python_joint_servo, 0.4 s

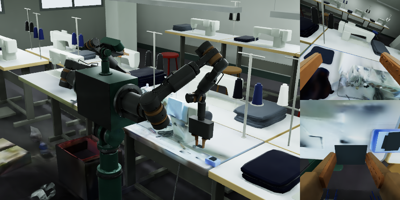R joints 29 78 -49 -107 -67 -45 -112, 383 -321 86, 0 0 -100, 7 -100 0, 36. L joints -158 -114 107 -153 47 150 7, 414 412 451, 94 -2 -34, 9 -95 30, 72. Camera -1000 -1555 982, 61 72 -33, 77 -64 0
right.servo_j([0.512, 1.360, -0.853, -1.873, -1.165, -0.789, -1.948])
right.gripper.move(0.036)
left.servo_j([-2.762, -1.982, 1.869, -2.673, 0.819, 2.610, 0.120])
left.gripper.move(0.072)

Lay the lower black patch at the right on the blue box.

right.servo_j([0.438, 1.172, -0.964, -1.844, -1.273, -0.747, -2.088])
right.gripper.move(0.026)
